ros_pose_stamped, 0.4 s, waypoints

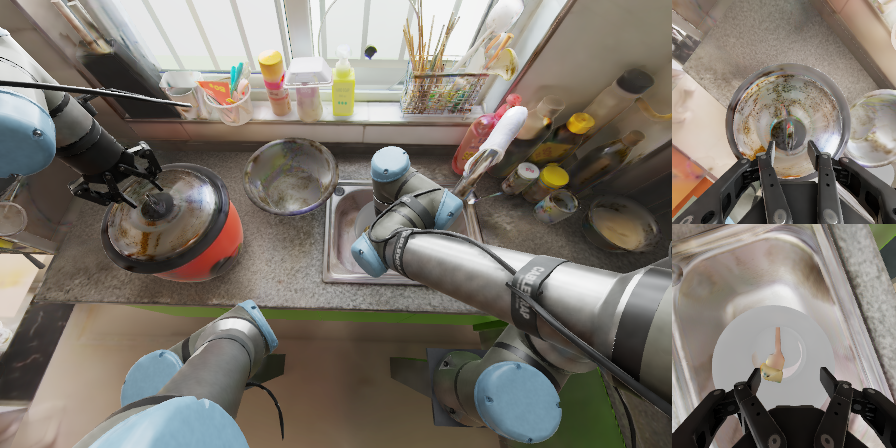R 391 -152 191, -6 -19 -98, -95 31 0, 87. L 346 399 454, -1 0 -100, 72 -70 0, 53. Camera 69 -6 917, 43 2 -90, 3 -100 -1
right_pose: {position: {x: 0.3906, y: -0.1524, z: 0.1913}, orientation: {x: 0.586, y: -0.804, z: 0.059, w: 0.081}}
right_gripper: {position: 0.0872}
left_pose: {position: {x: 0.3458, y: 0.3994, z: 0.4541}, orientation: {x: 0.921, y: 0.390, z: -0.003, w: 0.000}}
left_gripper: {position: 0.0532}

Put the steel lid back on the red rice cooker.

right_pose: {position: {x: 0.3907, y: -0.1523, z: 0.1913}, orientation: {x: 0.586, y: -0.804, z: 0.058, w: 0.082}}
right_gripper: {position: 0.0873}
left_pose: {position: {x: 0.3465, y: 0.3996, z: 0.5207}, orientation: {x: 0.921, y: 0.389, z: -0.002, w: 0.001}}
left_gripper: {position: 0.0876}
